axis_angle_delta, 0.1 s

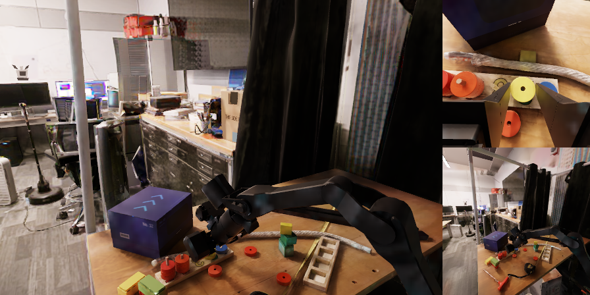R 559 44 48, 64 -4 -77, -5 -100 0, 33. Camera 51 462 506, 71 -65 -27, -68 -73 -2

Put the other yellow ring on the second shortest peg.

position: 0.0 0.0 -0.5; rotation: 0.62 -0.14 0.77 0.2; gripper: 2.8
